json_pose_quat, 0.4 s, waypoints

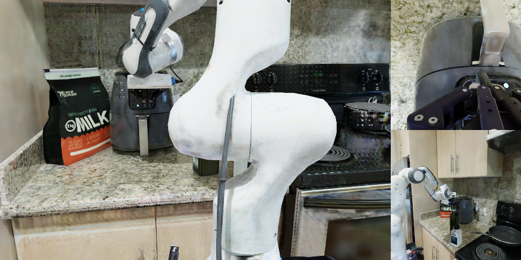R 655 185 210, 51 3 -86, -4 100 1, 0. Camera -454 139 398, 96 -11 -25, -12 -99 0
{"arm": {"position": [0.655, 0.185, 0.210], "rotation": [0.267, -0.017, 0.963, 0.011], "gripper": 0.000}}

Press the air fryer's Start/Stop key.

{"arm": {"position": [0.662, 0.185, 0.206], "rotation": [0.258, -0.015, 0.966, 0.004]}}
